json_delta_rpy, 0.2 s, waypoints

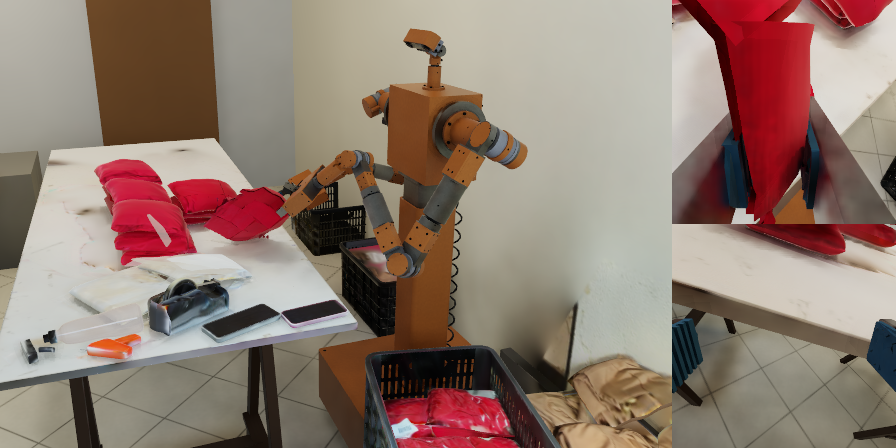R 379 -397 11, 92 -1 -38, 10 -96 27, 88. L 475 1 129, 46 -62 -64, -65 -72 24, 18. Camera 950 1736 739, -32 -88 -34, -94 35 0

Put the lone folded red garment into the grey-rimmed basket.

{"right": {"position": {"x": 0.0, "y": 0.1, "z": 0.0}}, "left": {"position": {"x": 19.9, "y": 34.5, "z": 48.8}, "rotation": {"roll": 17.3, "pitch": -11.5, "yaw": -10.5}, "grip": 0.00}}
